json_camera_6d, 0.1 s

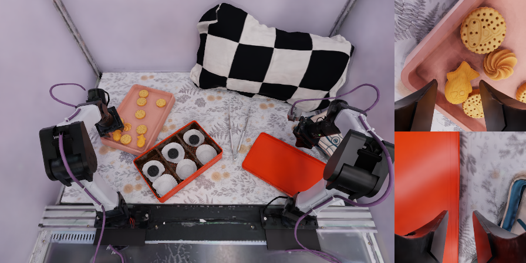R 417 39 877, -40 20 90, 55 -73 40, 34. L -367 -1 946, -15 16 98, 88 -42 20, 51. Camera 857, -2 -51 -86
{"right": {"position": [0.417, 0.039, 0.877], "rotation": [-0.737, -0.650, -0.185, 0.546, -0.735, 0.402], "gripper": 0.034}, "left": {"position": [-0.367, -0.001, 0.946], "rotation": [-0.445, -0.893, 0.073, 0.883, -0.423, 0.204], "gripper": 0.051}}

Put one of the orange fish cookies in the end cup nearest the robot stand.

{"right": {"position": [0.416, 0.039, 0.877], "rotation": [-0.737, -0.650, -0.186, 0.546, -0.735, 0.403], "gripper": 0.034}, "left": {"position": [-0.362, 0.010, 0.950], "rotation": [-0.458, -0.884, 0.093, 0.875, -0.429, 0.224], "gripper": 0.051}}
